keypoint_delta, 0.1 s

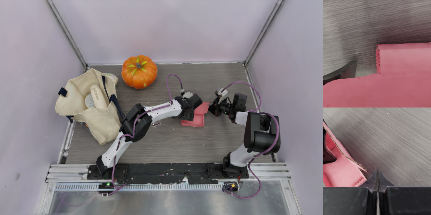R 255 901 518, -69 41 60, 70 14 70, 0. L 103 942 478, 5 88 46, 99 3 -15, 70. Camera 962, -2 87 50, 100 2 0

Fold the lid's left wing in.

R495501486497498497496498497 L498508497502503497494500500
